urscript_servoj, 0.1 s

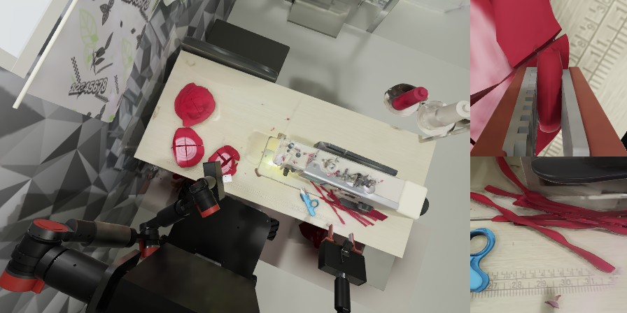R joints 67 -69 -71 -135 28 64 2, 316 -403 139, 78 1 -63, 0 -100 -1, 70. L joints -86 -120 140 -104 27 109 22, 331 82 45, 19 -12 -97, -86 -50 -10, 8. Camera 313 15 1044, 12 5 -99, 39 -92 0
servoj([1.1689, -1.2062, -1.2382, -2.3513, 0.4809, 1.1117, 0.0378]) # right
rq_move(0) # right
servoj([-1.5064, -2.0921, 2.4521, -1.8073, 0.4772, 1.9110, 0.3768]) # left
rq_move(224) # left

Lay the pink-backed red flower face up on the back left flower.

servoj([-1.6394, -2.0891, 2.2691, -1.8713, 0.2616, 2.0139, 0.4642]) # left
rq_move(255) # left
